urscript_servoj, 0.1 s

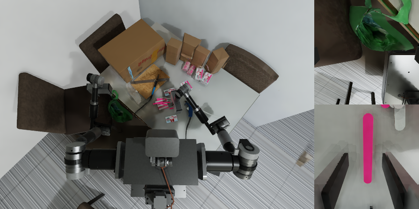R joints 132 -89 -127 -86 28 118 -60, 395 -115 36, 0 0 -100, 97 23 0, 28. L joints -110 -88 102 -112 -10 132 -17, 458 415 113, -1 -2 -100, 2 -100 2, 82. Camera 9 15 1354, 29 0 -96, 2 -100 0
servoj([2.3057, -1.5549, -2.2198, -1.4962, 0.4924, 2.0620, -1.0548]) # right
rq_move(166) # right
servoj([-1.9262, -1.5327, 1.7730, -1.9589, -0.1687, 2.3061, -0.3042]) # left
rq_move(1) # left

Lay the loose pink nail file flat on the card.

servoj([2.3005, -1.5494, -2.2300, -1.4676, 0.4940, 2.0322, -1.0694]) # right
rq_move(167) # right
